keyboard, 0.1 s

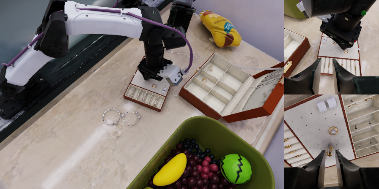R 39 597 375, 13 97 -21, -65 -7 -75, 19. L 125 495 464, -27 18 -95, -96 -1 27, 22. Camera 645, 2 89 45, 100 -2 0

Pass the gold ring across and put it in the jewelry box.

R> a1 f2 s1 x3
